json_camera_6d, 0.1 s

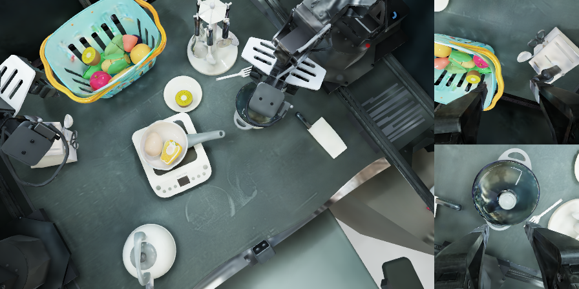R 115 -126 601, -9 23 97, -90 -43 2, 42. L -319 -71 512, 8 -5 100, -63 77 9, 53. Camera 716, 1 -17 -99
{"right": {"position": [0.115, -0.126, 0.601], "rotation": [-0.424, 0.872, -0.245, -0.902, -0.432, 0.020], "gripper": 0.042}, "left": {"position": [-0.319, -0.071, 0.512], "rotation": [0.770, 0.637, -0.034, -0.633, 0.769, 0.090], "gripper": 0.053}}

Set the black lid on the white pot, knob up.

{"right": {"position": [0.128, -0.140, 0.568], "rotation": [-0.407, 0.838, -0.364, -0.893, -0.449, -0.035], "gripper": 0.043}, "left": {"position": [-0.319, -0.070, 0.512], "rotation": [0.769, 0.639, -0.035, -0.634, 0.768, 0.090], "gripper": 0.053}}
